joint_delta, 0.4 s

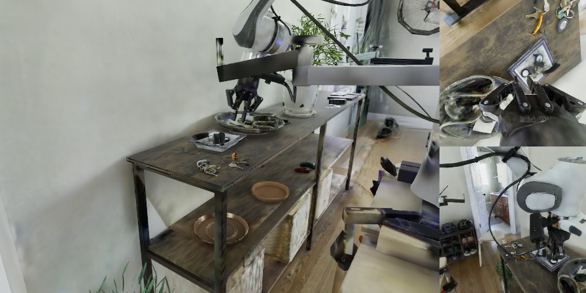R joints -14 22 1 -120 26 147 1, 594 -99 86, 14 22 -96, 56 79 26, 30. Camera 68 758 322, 55 -77 -32, -82 -58 0

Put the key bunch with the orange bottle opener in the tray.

R654430430406344528832499
